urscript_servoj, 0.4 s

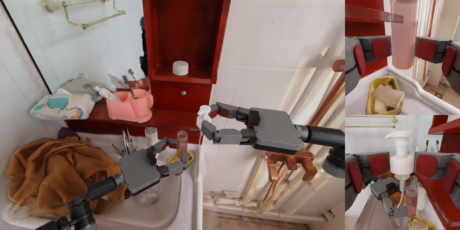R joints -65 47 -134 87 -33 49 -103, 470 -95 139, 24 97 -1, 97 -24 -3, 12. L joints -95 -91 136 -65 33 -26 -34, 523 -61 -65, 50 -86 1, -86 -50 -3, 11. Torso joints 127. Base. Camera 75 -1 475, 78 -1 -63, -1 -100 0
servoj([-1.1375, 0.8195, -2.3437, 1.5121, -0.5835, 0.8498, -1.7952]) # right
rq_move(227) # right
servoj([-1.6569, -1.5884, 2.3763, -1.1374, 0.5823, -0.4525, -0.5897]) # left
rq_move(229) # left
set_torso([0.127])
set_base([0.000, 0.000, 0.0000])

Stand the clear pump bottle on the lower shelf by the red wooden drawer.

servoj([-1.2410, 0.7857, -2.2965, 1.5827, -0.5805, 0.8152, -1.8191]) # right
rq_move(255) # right
servoj([-1.6271, -1.5782, 2.3947, -1.2682, 0.6167, -0.3361, -0.6275]) # left
rq_move(255) # left
set_base([0.000, 0.000, -0.0002])
